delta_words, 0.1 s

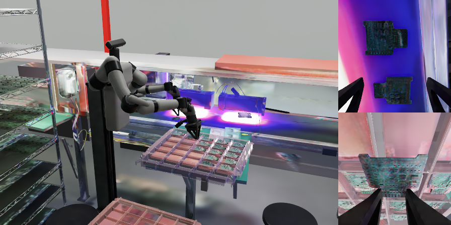R 160 736 1609, 27 95 -14, 41 1 91, 29. L 84 782 2136, 23 96 -13, -48 0 -88, 81. Camera 833, 0 34 94, 100 0 0

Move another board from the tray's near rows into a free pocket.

R left 7 up 6 near 66 tipaway 1 cw 1 tipright 1 close 9 L right 0 tipaway 0 open 1
